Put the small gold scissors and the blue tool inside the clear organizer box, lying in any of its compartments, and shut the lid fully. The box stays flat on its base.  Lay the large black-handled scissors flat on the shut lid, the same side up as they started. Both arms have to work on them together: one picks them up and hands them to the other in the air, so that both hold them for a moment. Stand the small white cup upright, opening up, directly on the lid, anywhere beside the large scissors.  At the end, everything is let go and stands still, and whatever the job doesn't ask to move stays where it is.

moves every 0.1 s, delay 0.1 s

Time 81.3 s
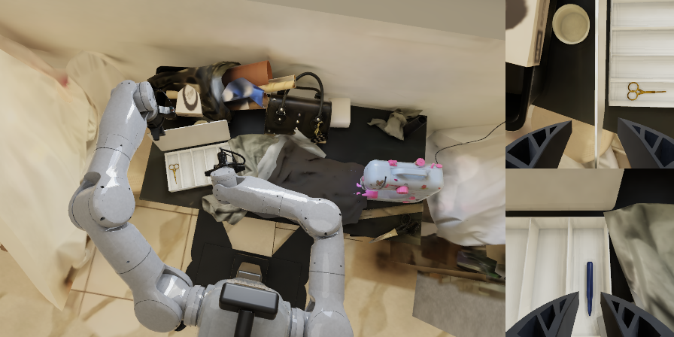C577 R472787321491587549599500517018e549712262 L417752347499600507518507402048e415665267

hold
hold
hold
hold
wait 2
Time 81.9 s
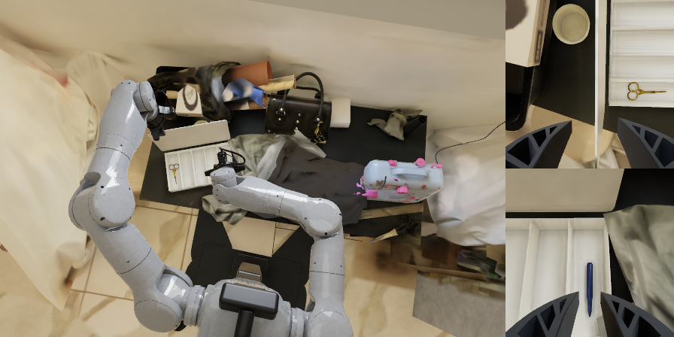C577 R472786321491586550599500517018e551712261 L417752347499600507518507402048e415666267

hold
R511497499499498500500 L500514499
R522494499499497500500 L500528497
R543487501499495500505 L501532489500499500500
R557483499499492499505 L502527485502499500500
R567480500499493499507 L504515476506500500492
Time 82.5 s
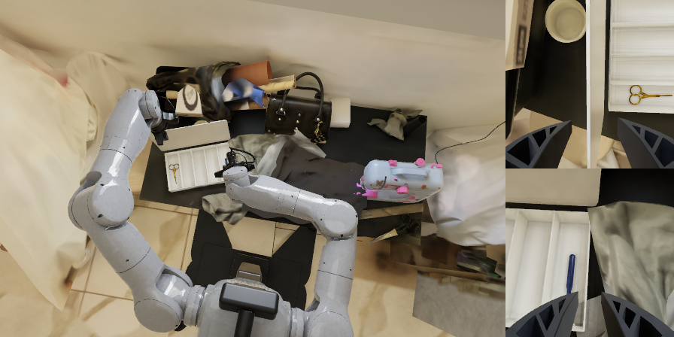C577 R487782320488587547597500526021e565708258 L418763345498600509518510402048e411665264

R567482496498492499506 L505505469509500501492
R567483491498493499507 L508503464510500501493
R567484486498493499505 L508505463511500501500e460498459
R564487478497493499507 L509512459513501501500e455510458
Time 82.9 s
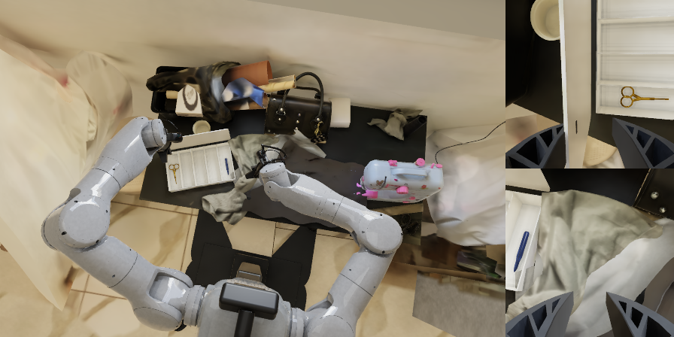C577 R514775316483589542592500538028e588702246 L419767331493597524517525405038e400663252

R562489472497494498506 L512517458515501500500
R557491464497494498507 L513526458514500500500
R555493460496495498505e535486448 L512531462514500500500
R553494457496495498507e530487446 L511537466512501500500
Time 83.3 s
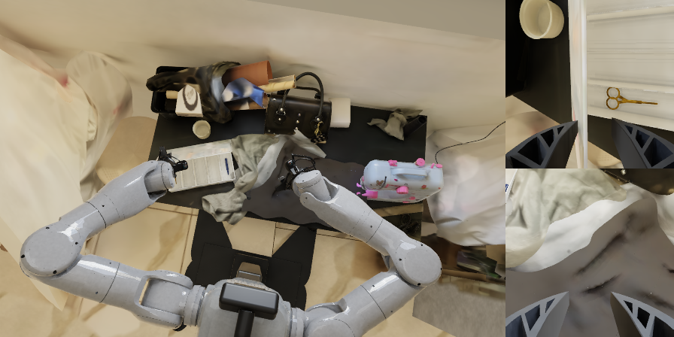C577 R537772302481592535588500548035e605698227 L421777316490588546516547413038e386672240

R553495456496495497506 L510540470511501500500
R551495455495495498507 L507539475508500500500e488537502
R550495456496495498506 L507538476506499500500e492536504
R553497457496493497508 L504533481505500501500
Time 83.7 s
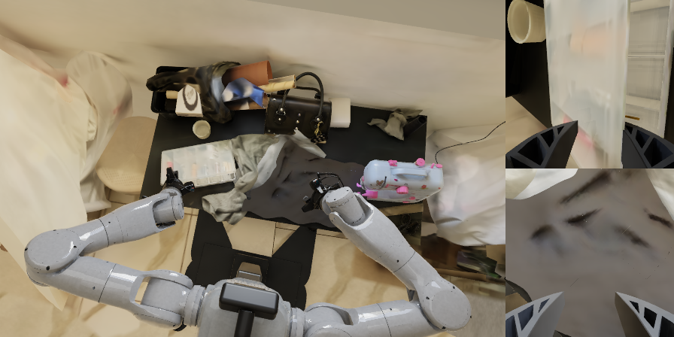C577 R559769284482594528583499556042e614693204 L424790309488579560514562422038e379687238

R554500456495490496506 L503532480503500500500
R559503459496483495506 L501527485
R560506461496478495500e498498456 L500525487500499500500
R566511463495470493500e491471472 L499522491e509502520
